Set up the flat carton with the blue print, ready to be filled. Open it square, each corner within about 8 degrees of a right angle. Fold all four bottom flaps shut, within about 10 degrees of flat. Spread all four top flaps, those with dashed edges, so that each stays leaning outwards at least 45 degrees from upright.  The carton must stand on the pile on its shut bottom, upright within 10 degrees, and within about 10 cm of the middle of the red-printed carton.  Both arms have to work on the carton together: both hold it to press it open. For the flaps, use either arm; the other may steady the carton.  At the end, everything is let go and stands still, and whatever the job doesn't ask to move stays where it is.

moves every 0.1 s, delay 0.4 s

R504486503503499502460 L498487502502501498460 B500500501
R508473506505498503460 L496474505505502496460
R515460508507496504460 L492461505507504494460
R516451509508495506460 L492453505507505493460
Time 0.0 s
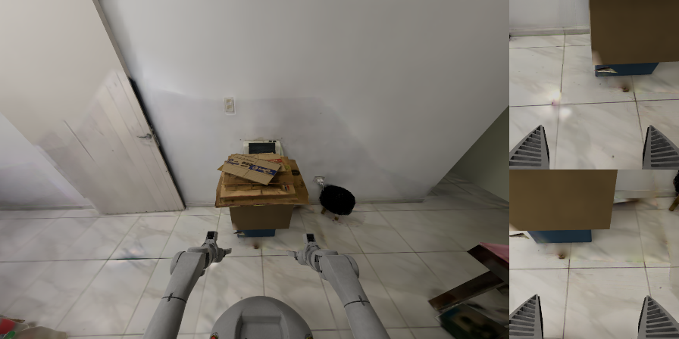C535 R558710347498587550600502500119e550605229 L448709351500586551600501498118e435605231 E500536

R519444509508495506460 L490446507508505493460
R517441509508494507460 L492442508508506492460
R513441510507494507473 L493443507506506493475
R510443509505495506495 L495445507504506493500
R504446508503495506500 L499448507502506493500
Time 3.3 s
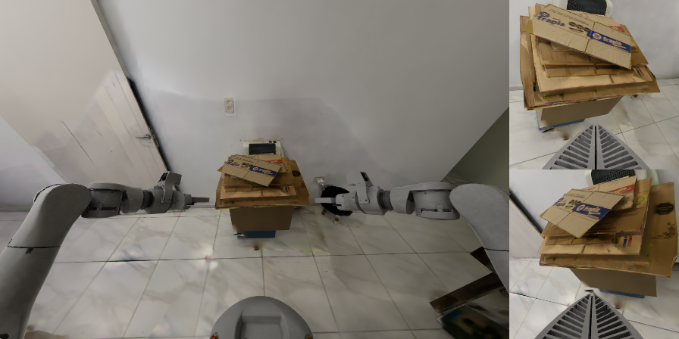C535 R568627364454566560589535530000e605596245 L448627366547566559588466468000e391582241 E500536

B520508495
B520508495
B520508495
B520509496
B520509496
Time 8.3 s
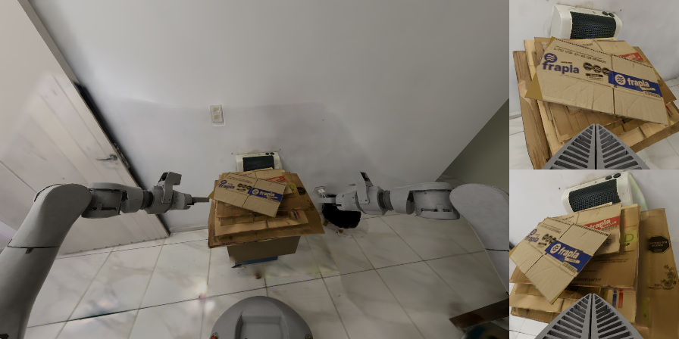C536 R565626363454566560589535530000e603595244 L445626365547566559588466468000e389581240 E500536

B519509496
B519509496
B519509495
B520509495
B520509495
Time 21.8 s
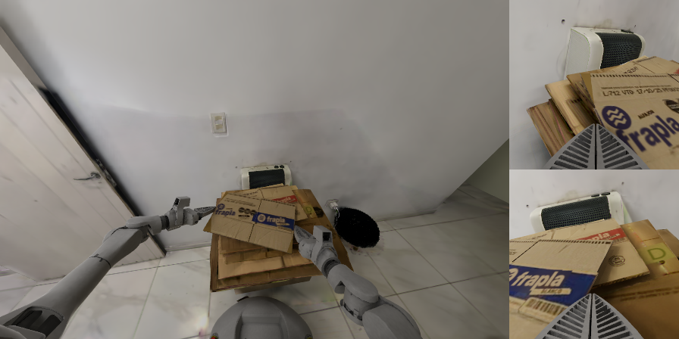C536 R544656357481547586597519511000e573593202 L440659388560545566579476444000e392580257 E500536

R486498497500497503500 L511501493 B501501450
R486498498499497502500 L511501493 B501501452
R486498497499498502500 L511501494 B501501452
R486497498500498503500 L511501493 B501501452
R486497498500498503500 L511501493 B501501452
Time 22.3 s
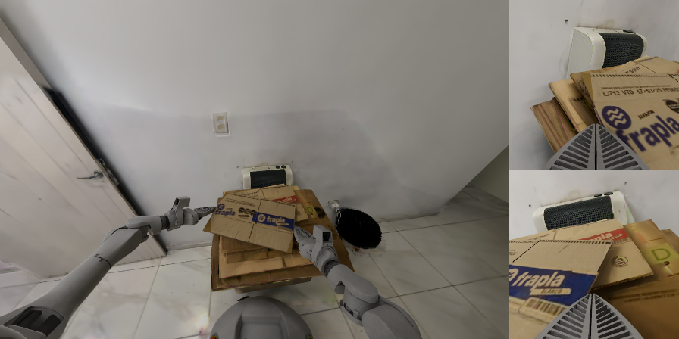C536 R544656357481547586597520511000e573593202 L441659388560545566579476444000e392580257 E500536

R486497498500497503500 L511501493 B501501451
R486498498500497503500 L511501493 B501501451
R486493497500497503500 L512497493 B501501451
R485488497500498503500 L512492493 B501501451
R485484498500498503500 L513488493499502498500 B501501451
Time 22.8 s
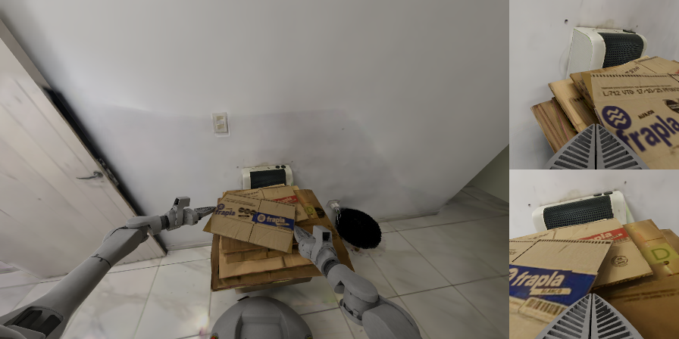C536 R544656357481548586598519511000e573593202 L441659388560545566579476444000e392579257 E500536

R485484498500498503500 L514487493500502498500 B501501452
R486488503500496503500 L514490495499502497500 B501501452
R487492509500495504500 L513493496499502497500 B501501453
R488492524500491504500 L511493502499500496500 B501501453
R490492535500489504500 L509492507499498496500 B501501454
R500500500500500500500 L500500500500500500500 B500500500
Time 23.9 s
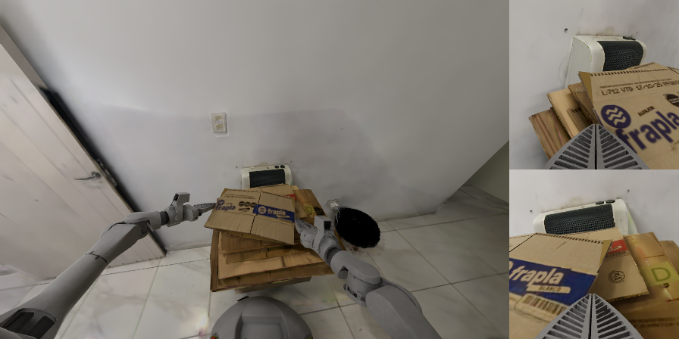C535 R548653356477548585597519515000e580596201 L444655383559545567580476446000e394580249 E500536

R498498501
R498498501
R498498501
R498498500
R497497500 L502500499500501500500
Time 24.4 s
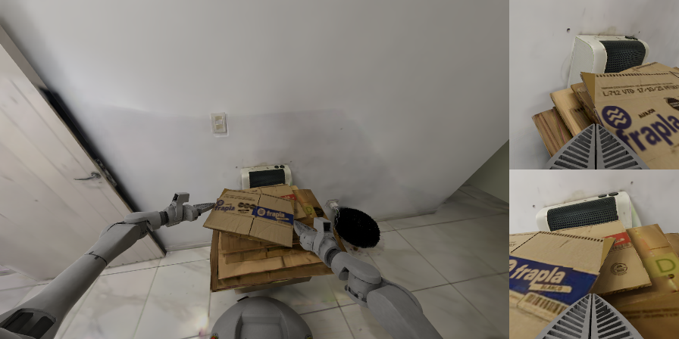C536 R544653362475549584596521517000e577595208 L440654390558546567581476446000e391578255 E500536

R496496500500500501500 L503499499500503499500
R495494500501501502500 L505497498500504499500
R493493500 L506495499500505500500
R492493500 L506495498500504500500
R491494499 L506494498499503499500
R492495505500498502500 L506493498
R493495512500496502500 L506491500499500498500
R495494523500492502500 L506489501500497498500
R496494530501490502500 L506490501500496498500
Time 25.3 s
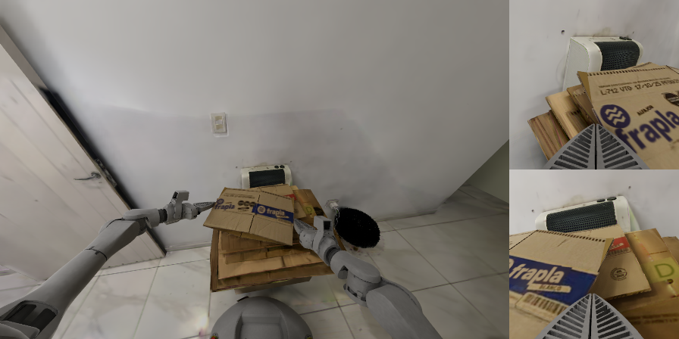C536 R544651363477548585597521515000e576596209 L441652390562545564578475443000e390577257 E500536

R498495532501491502500 L508491500499496498500
R497497531500491502500 L508490500498497498500
R497499531500491502500 L510489500499497498500
R497499531501491502500 L510489501499496498500
R496499524501493501500 L510493500499497498500
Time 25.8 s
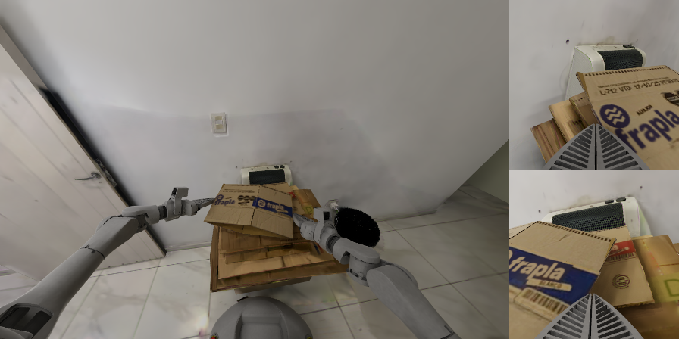C536 R544650372468548582594522524000e581598219 L441646393559544568581474447000e389577255 E500536

R496497518501495501500 L509496498
R494497509501497502500 L507499497
R493496503 L506501497
R492497499 L504503497
R492497498 L504503497
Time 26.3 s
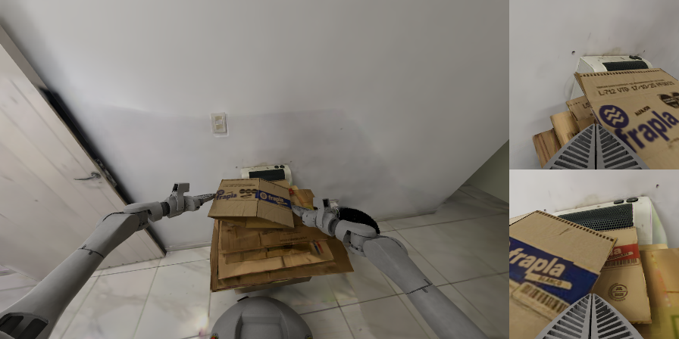C536 R545652385457548577590524535000e586600235 L442640395554544572584473453000e390578252 E500536

R492497498 L504503497
R492497499 L504503497
R492498499 L504503497
R492498498 L504503497
R492497498 L504503497
R492497498 L504503497
R492497498 L504502497
R492497498 L504503497
R492497498 L504503497
R492499498 L504504497
R492500498 L504505497
R493500498 L505505496
R493500497 L506504496
R495499493 L507504492
R496499490 L509504489
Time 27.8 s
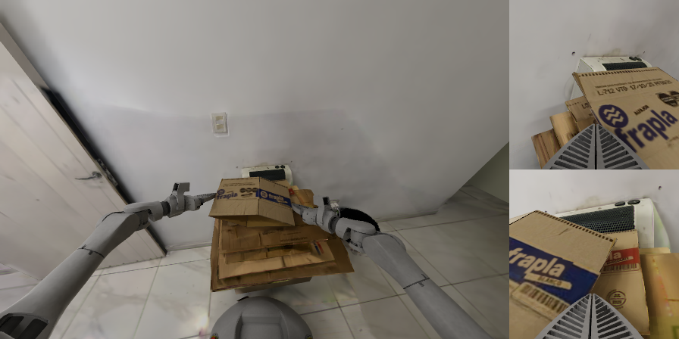C536 R545652387457547577590524536000e586600238 L443640395555544572584472453000e390578252 E500536

R498500486 L511504485
R499500484 L512504483
R499500483 L512504482
R498500483 L511505482
R498500484 L511505483
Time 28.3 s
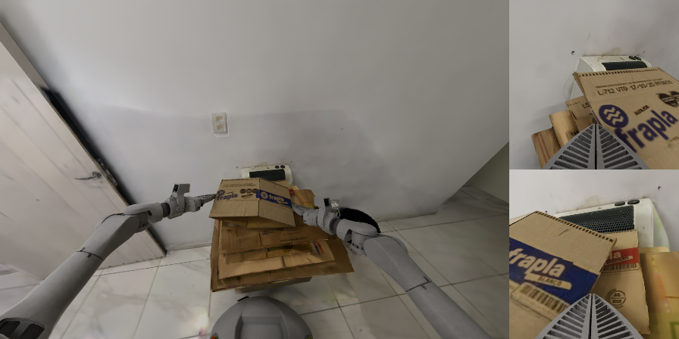C536 R546652385457547577590524537000e587600236 L443640393554543572584473453000e390578250 E500536

R498499485 L511505483
R498499485 L511504483
R498499484 L511504483
R498500485 L511504484
R498500486 L510504485
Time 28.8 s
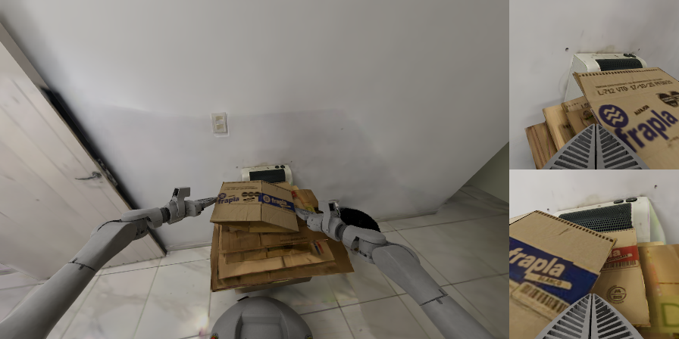C536 R549652379457547577590523537000e589598230 L446640387554543572584473453000e390578244 E500536

R496499489 L509504488
R495499491 L508503490
R494499494 L507503493
R494499496 L507503495
R493498496 L506503495
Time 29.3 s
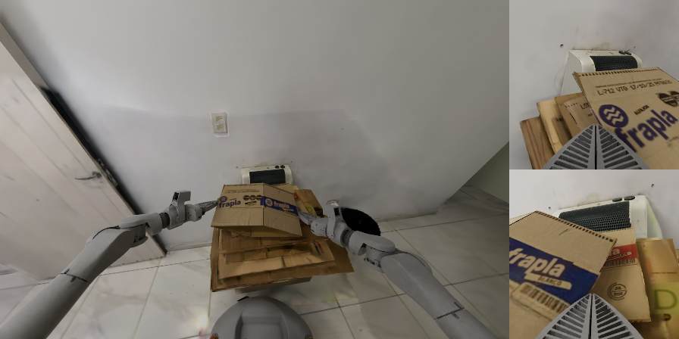C536 R551652374457547577590523537000e590597225 L448640382554544572584473453000e390578240 E500536

R493498496 L506503495
R493498497 L506503495
R493499497 L506502496
R493498497 L506502496
R493498497 L506503496
R493499497 L506503496
R493498497 L506502496
R493498497 L506502496
R493499497 L506503496
R493499497 L506503496
R493495497 L506500496
R493492497 L506497496
R493489498 L506493497
R494489498 L504493497
R493490502 L502494501499500500500
R493492505 L499495504
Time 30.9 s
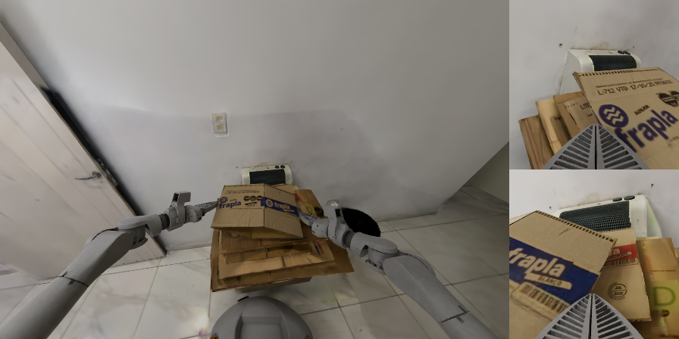C536 R551652373456547577590523537000e590596224 L449639381554543572584472453000e390578239 E500536

R489493518500500499500 L495494515499498501500
R486494529 L491494525500497501500
R486495532 L490498527
R487497531500499501500 L490501526
R488500525 L492502521500501499500
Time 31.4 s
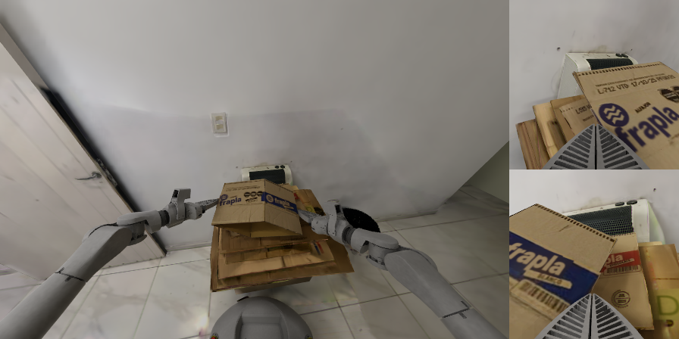C536 R549648375456547576590524537000e591596226 L449636382554544572584472454000e389577240 E500536

R489500519501497502500 L494501516
R492503510 L497502509
R495504504 L501502503
R497506501 L504502499
R497506500 L505503498
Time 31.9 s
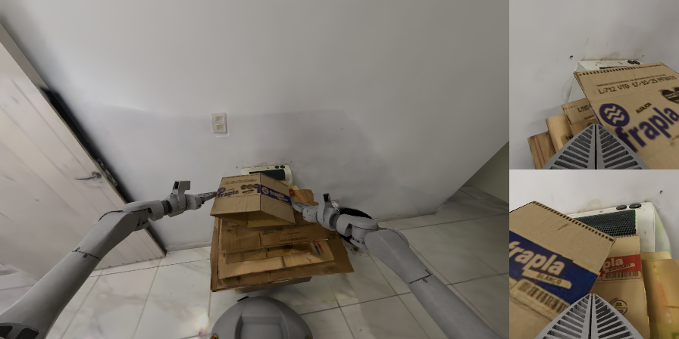C536 R545649388456548576590524537000e588600239 L445635394553544573585471455000e390578249 E500536

R497503500 L508498498499502500500
R497500500 L511494498499503499500
R498498500 L516485497499503498500
R498498500 L519479496499504498500
R499498500500498501500 L521480496499504498500
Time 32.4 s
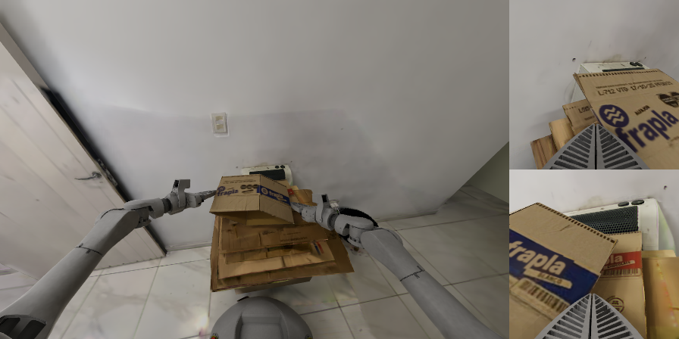C536 R544652390454547575589524539000e587600242 L444635396553543573585472455000e390578252 E500536

R499497500 L521482496
R500496501 L523483497499502499500
R500496501500499501500 L525482497
R501496501 L526483499500502499500
R502497501501499501500 L529484499500503499500
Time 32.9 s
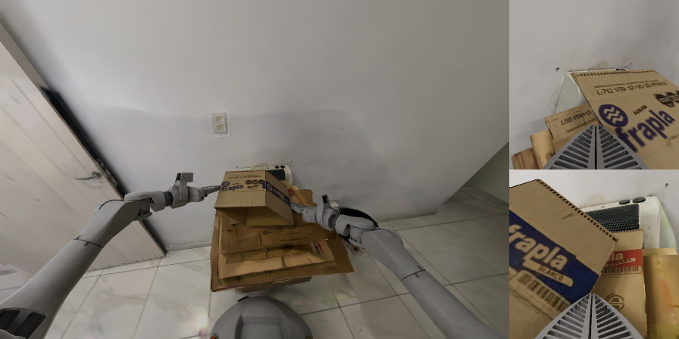C536 R545653389453547575588525540000e588600242 L452625395558542570582469451000e389577253 E500536

R502498501 L529487499
R503498502 L528488500500502499500e511511508
R503498502500500501500 L527492500e512512508
R503498502 L526494501500501499500
R502499502 L524496501500502499500
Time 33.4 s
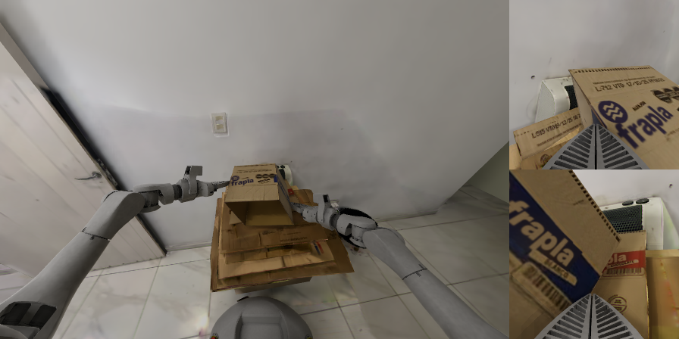C536 R544652389451546574587526542000e588599243 L466617394561541567579467448000e391578256 E500536

L522496501
R501499501500499501500 L515497501
L511498500500501499500
L505500501
hold
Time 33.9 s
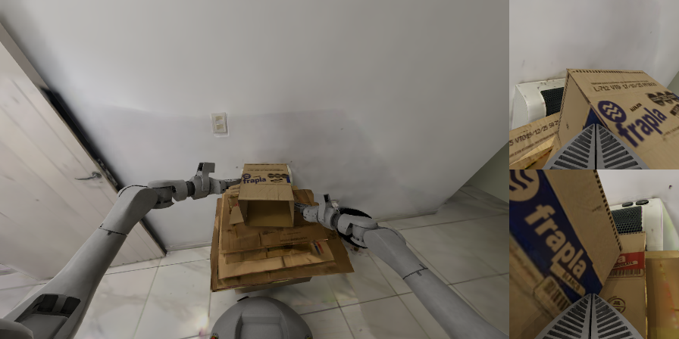C536 R544651389450546574587527542000e589599243 L480613393564540565576466445000e395583260 E500536

L499500502
hold
L499501501
L499500501
hold
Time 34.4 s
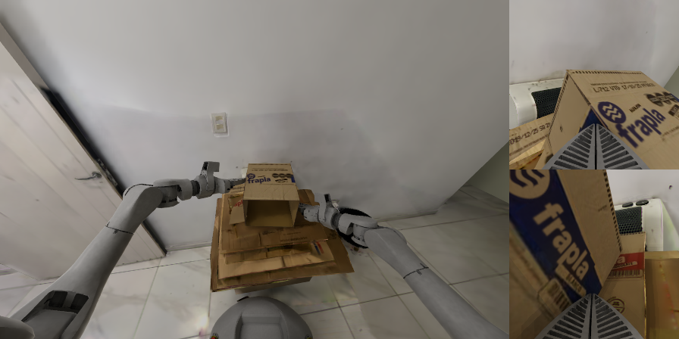C536 R545651389449545573586527543000e589599243 L484612393566540564575465444000e397584261 E500536

R504497491 L492506492500499501500
R508495483 L485512484500498501500
R507497471 L484521474500498502500
R506497466 L485527469500498502500
R501498464500500499500 L492535466501497502500
R497499464501500498500 L499542465502497502500
R495498463503500499500 L504549463503497501500
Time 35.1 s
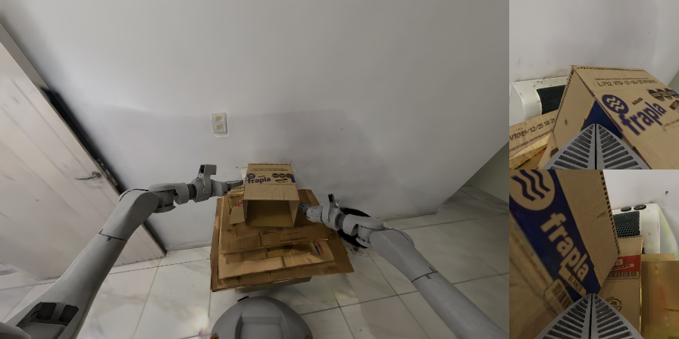C536 R547648386449544574586527543000e591598239 L480615389564539566577466446000e396584255 E500536

R496497464504501499500 L505553463504497501500
R495499470503501499500 L505545470503497501500
R495501477502501499500 L505534478502497501500
R487502489 L513516490
R477503496 L522505497
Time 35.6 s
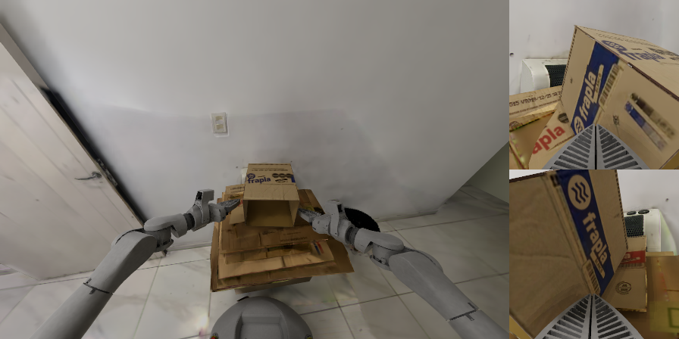C536 R548644372450542576587524544000e593595224 L478631376560538571580471448000e396585237 E500536

R469503502 L528498504
R468501508 L530498507
R472500515 L526497514e517515514
R477499520 L522497520e517514518
R485499522 L516498522
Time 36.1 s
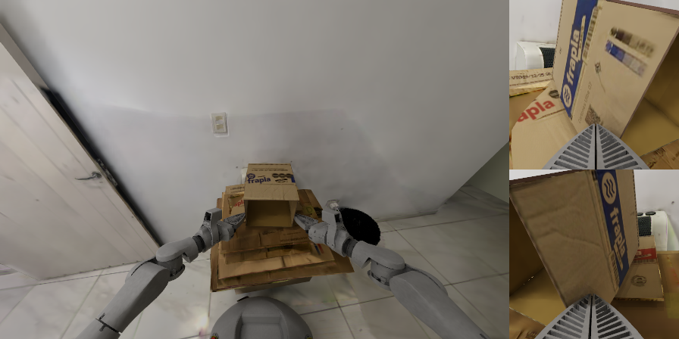C536 R542643364451540578587522543000e590593214 L484645367557536574582474450000e402588228 E500536

R490499521e487510520 L510498521
R494500518e489508517 L505499519
R493500515 L503500516
R496501510 L501500511
R498501506 L500500507
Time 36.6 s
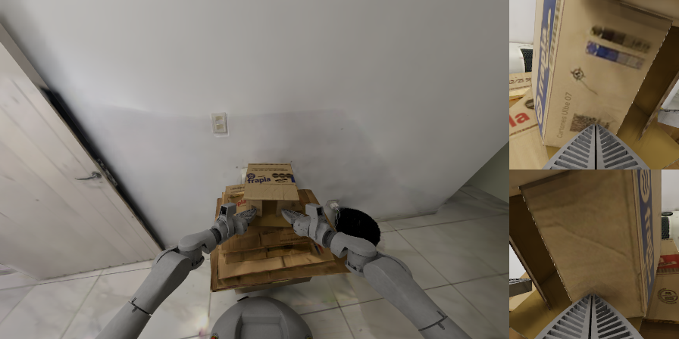C536 R529643372451540578587522543000e585598223 L498644374557536574582473450000e409595236 E500536

R501502499 L496501501
R504502493 L492502496
R516501481498499500500 L479501486497501500500
R525500471497498501500 L469499478495502499500
R530500469496498501500 L464501482493502500500
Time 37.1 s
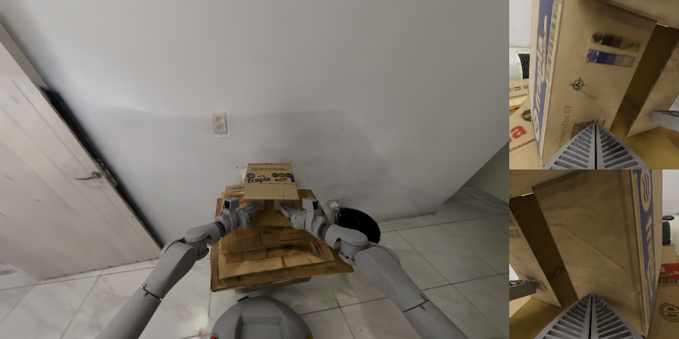C536 R528642378452539578587522543000e583600228 L499643379557536574582474450000e411596241 E500536

R532498471495498501500 L464501489491502501500
R535488474491497501500 L462496500489502501500
R536480476488496501500 L460492507487502500500
R521471483487495501500 L474490513487502501500
R507467488486496502500 L489490517486502501500
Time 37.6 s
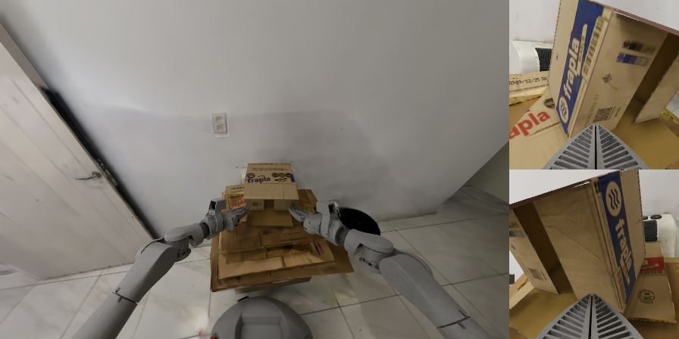C536 R540639370450540576586524544000e589596222 L486642374558541571581469451000e404591238 E500536

R501454496487496502500e515499553 L500486525485501501500
R499447499487496502500e513497570 L505483532485500502500
R496448502488496502500 L513480535486501501500
R497454505489497501500 L515479537487501500500
R485463507490498500500e539455538 L512481531489500500500
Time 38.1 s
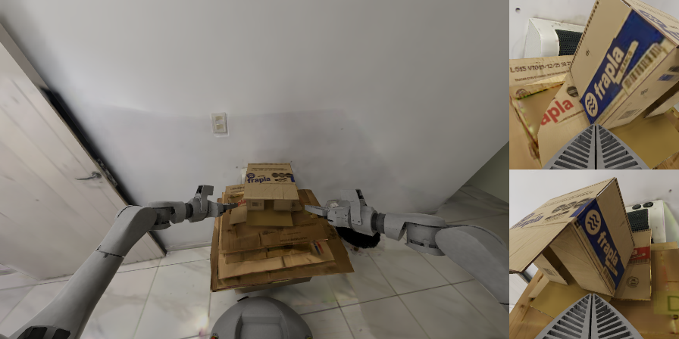C536 R552624361443553563582539542000e603589230 L474639379560557556580457458000e398585253 E500536

R473470507489499500500e544442528 L497485530493499502500
R472488509492501499500e531455518 L496491517497500502500
R478504511497502497500 L496494508
R474516505 L498499501e490486502
R475521506 L499501499e488484501
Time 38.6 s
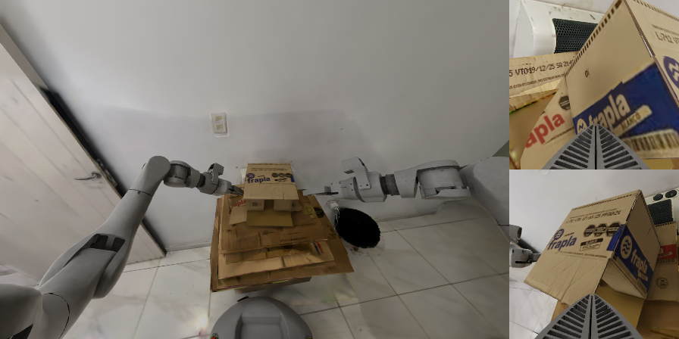C536 R542601360435560546576554537000e612581255 L481633393560569540580449468000e402576285 E500536

R481526505e492511502 L490499505
R485526505e493510500 L494499503
R489527507 L500502498
R491527510 L501502498e488483501
R494522516 Le486480501
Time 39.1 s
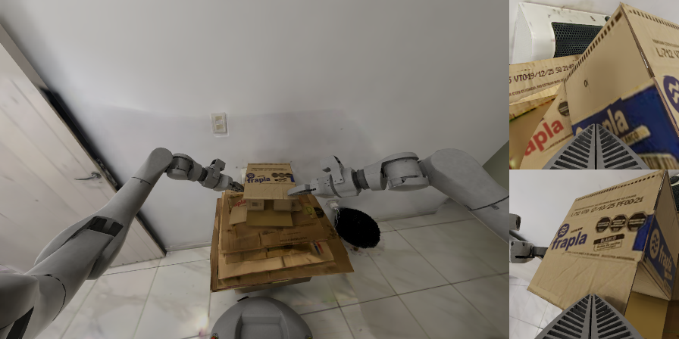C536 R530607364436564543577554533000e617574261 L481631396560570539580449469000e400568291 E500536

R495517520 L490497507
R498511521
R499508519 L501502498
R500505514 L501502498e490483502
R500503510 Le490481502
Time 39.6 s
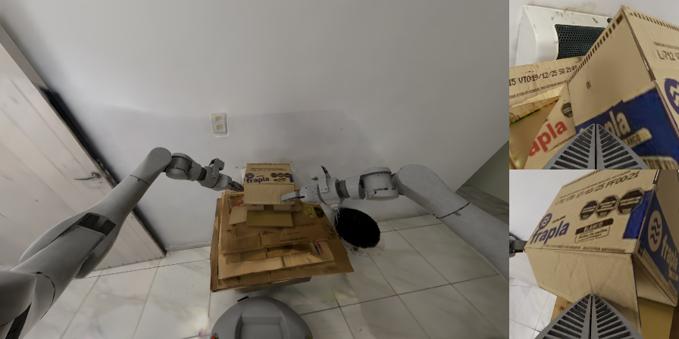C536 R525620369436564543577554533000e612579263 L480631396559571539581450469000e397565291 E500536

R500502504 L493497505
R501502499
R515504488498500498500e514489491 L502503497
R528505479497501497500e523483481 L502502497e494487502
R540508483496502496500 Le494486502
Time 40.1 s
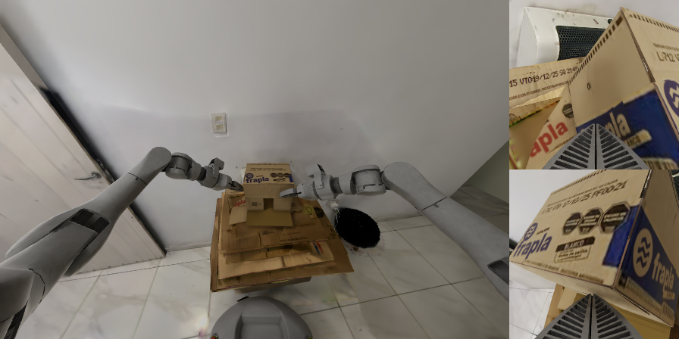C536 R525623377436563544577555533000e609580269 L480631396559571539581450469000e395561292 E500536

R544513488494502496500 L495497504
R547513500494502495500
R546512508494502495500 L501502498
R526509520497502496500 L501502498
R507507528500502496500e494496523 Le497490502
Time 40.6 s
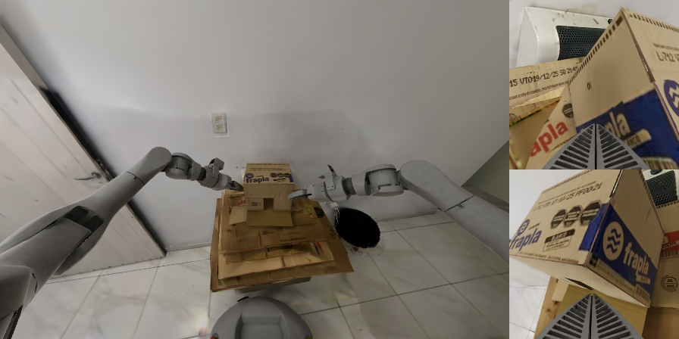C536 R537623373439566543579553530000e615575265 L480631396559571539581450469000e394558292 E500536

R495505534502501497500e489499528 Le497490502
R495500543503502497500 L497497504
R492499535
R492500525501500499500 L501502498
R495501512 L500502499
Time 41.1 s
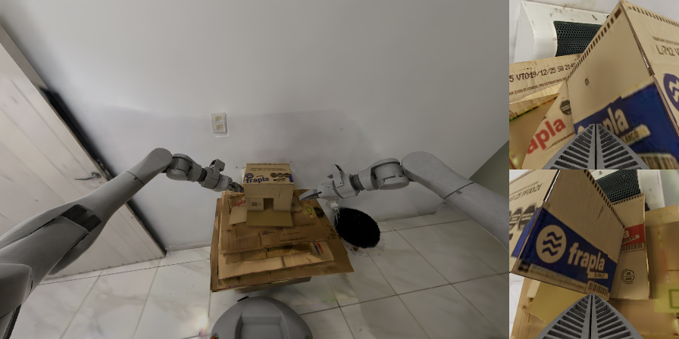C536 R550629377444573539583551524000e616571271 L481632395559571538580449469000e393556292 E500536

R497500503e502496503
R499503498e504496499
hold
hold
R499502499
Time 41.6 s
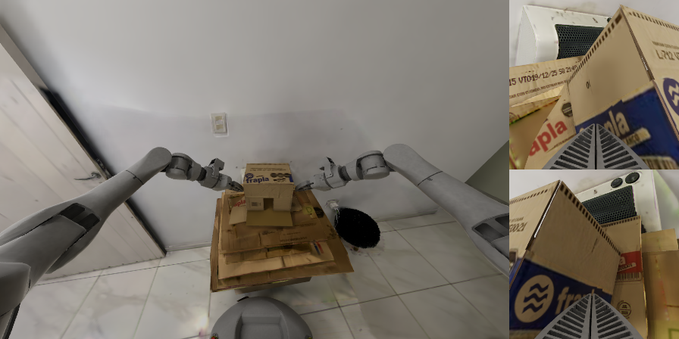C536 R548629393447573543585547524000e609572282 L480631396559571539581450469000e393555292 E500536

R500502499
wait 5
R502512500502500499500 L498512497501499500500
R503524501504501498500 L495524495503498501500
R503537499505501498500 L492538492505498502500
R504544498505500499500 L492543491506498501500
R503540497504500499500 L493540490504499501500
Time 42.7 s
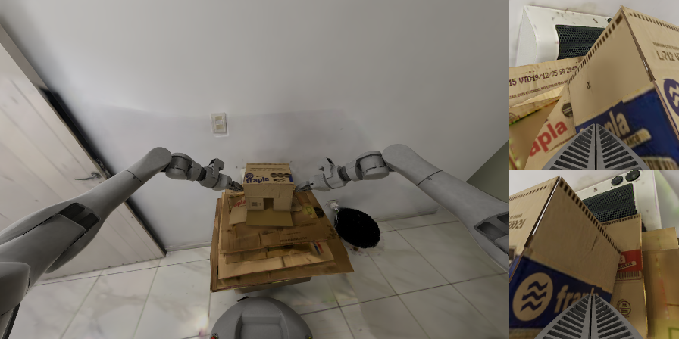C536 R548630393448573543585547524000e610571282 L480632396559570539581449469000e392556292 E500536

R503533498 L495534491503499501500
R501522498 L498522496
R500514498 L500515497
R500510499 L500510499
R499510499 L500509499
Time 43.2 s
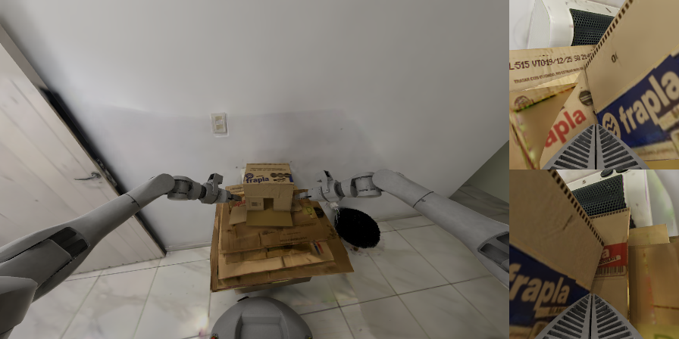C536 R551647394450571550587541528000e610576274 L477648393557568547582453467000e391562285 E500536

R499508499 L500508499
R499507499 L501507500
R500506499 L501505500
R500506498 L500505499
R500505498 L500505498
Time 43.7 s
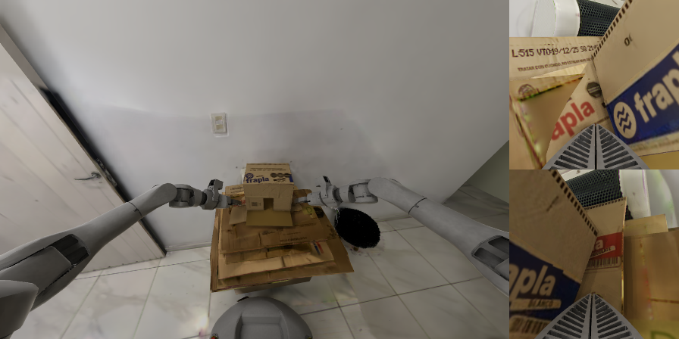C536 R551652394451571550587541528000e609578274 L476654393556567548583454467000e391564283 E500536

R500505498 L500505498
R500505497 L500505498
R500505497 L500505498
R500505498 L500505498
R500505498 L500505498
R500505497 L500505498
R500505497 L500505498
R500505497 L500505498
R500505497 L500505498
R500505497 L500504498
R500505498 L500505498
R500505498 L500505498
R502505495 L501504495
R503505493 L502504493
R504505489 L504504490
R506505487 L505504488
R507505486 L505504486
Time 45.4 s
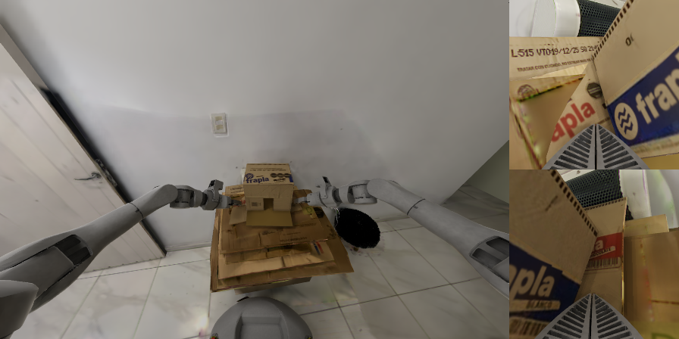C535 R551653395450570551587541528000e609579273 L477655393557567549582454467000e392565283 E500536

R507505486 L505504485
R507505486 L505504486
R507505487 L506504486
R507505487 L505504487
R507505487 L505504487
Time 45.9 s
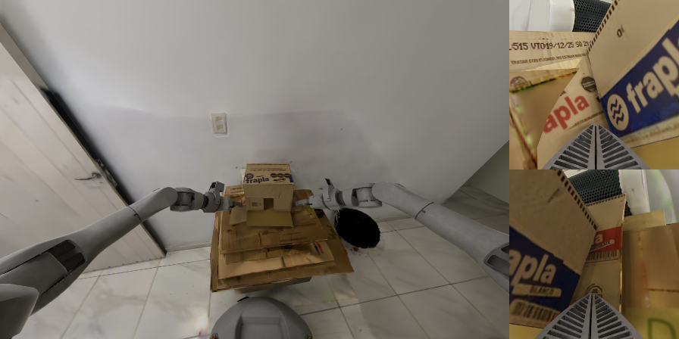C535 R552653390450570550587541528000e611578270 L479655389557567549582454467000e391565281 E500536

R507505486 L505504487
R507505486 L506504486
R506504486 L506504486
R505501489 L505504486
R504502490 L504504488
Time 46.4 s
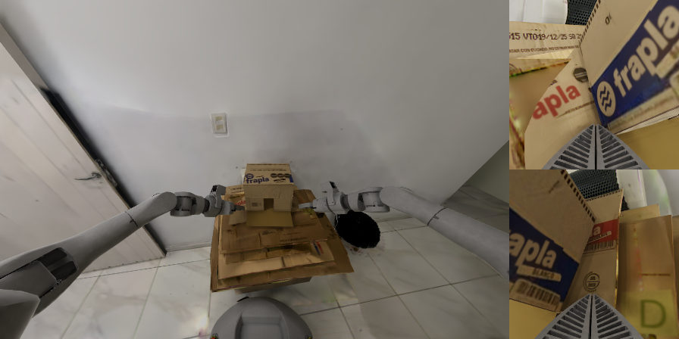C535 R555653385450570551587541528000e615576265 L481655384556567549583454467000e389566278 E500536

R504501491 L504504489
R502501494 L503504491
R501501496e500503493 L502504493
R500500498e499504495 L501503495
R498503495 L500503496
